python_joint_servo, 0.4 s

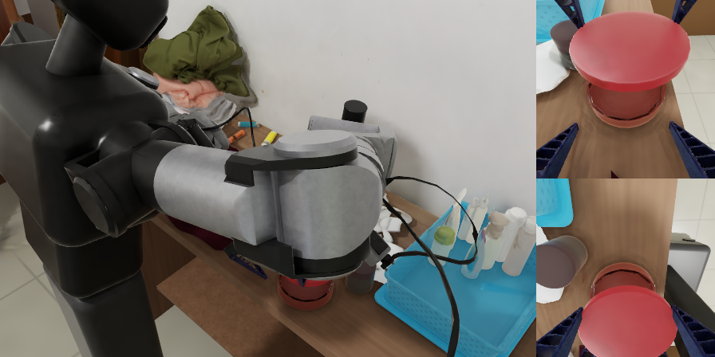R joints -15 -112 16 -130 -104 65 32, 239 -331 93, -2 1 -100, -100 -10 1, 96. L joints -59 23 -74 -109 36 39 72, 237 -233 32, 8 -84 -54, -100 -9 -1, 103. Camera -229 -708 790, 52 57 -64, 74 -67 0
right.servo_j([-0.258, -1.949, 0.279, -2.266, -1.809, 1.140, 0.554])
right.gripper.move(0.096)
left.servo_j([-1.029, 0.403, -1.285, -1.896, 0.628, 0.676, 1.260])
left.gripper.move(0.103)

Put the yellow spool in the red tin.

right.servo_j([-0.261, -2.114, 0.346, -2.223, -1.945, 1.029, 0.416])
right.gripper.move(0.080)
left.servo_j([-1.033, 0.484, -1.252, -2.027, 0.651, 0.726, 1.234])
left.gripper.move(0.033)
